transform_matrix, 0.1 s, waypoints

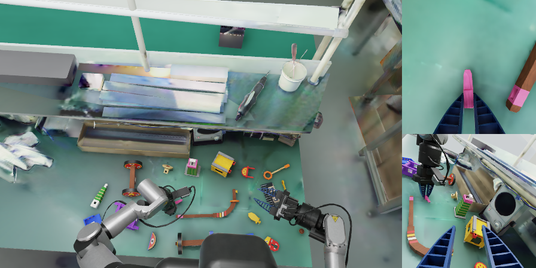R 362 -189 231, 41 89 -18, 84 -29 46, 37. L 353 174 16, 11 -22 -97, -88 -48 1, 12. Camera 57 56 1356, 45 1 -89, 6 -100 2
right matrix: -0.362 0.838 0.409 0.362 0.340 -0.290 0.895 -0.189 0.868 0.463 -0.180 0.231; gripper: 0.037
left matrix: 0.466 -0.878 0.110 0.353 -0.850 -0.479 -0.219 0.174 0.245 0.008 -0.969 0.016; gripper: 0.012

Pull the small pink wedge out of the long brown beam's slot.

right matrix: -0.359 0.838 0.410 0.362 0.338 -0.293 0.894 -0.189 0.870 0.460 -0.178 0.232; gripper: 0.038
left matrix: 0.455 -0.884 0.110 0.352 -0.858 -0.468 -0.213 0.174 0.239 0.002 -0.971 0.015; gripper: 0.025
